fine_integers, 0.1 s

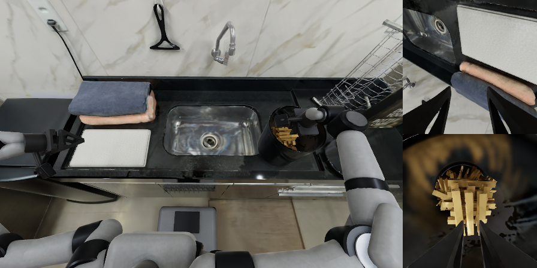R 459 -477 196, 14 1 -99, 99 3 14, 21. L 377 341 236, 43 -46 -78, 0 86 -51, 49. Base. Camera 132 -109 749, 48 0 -87, 1 -100 0
45935,-47695,19608,21229,21828,1608,2107,37711,34060,23569,-1641,26180,-7126,4895,0,0,0

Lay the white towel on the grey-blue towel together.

45938,-47693,19608,21234,21829,1600,2161,37683,34083,23551,-1658,26169,-7124,4954,-1,0,-1
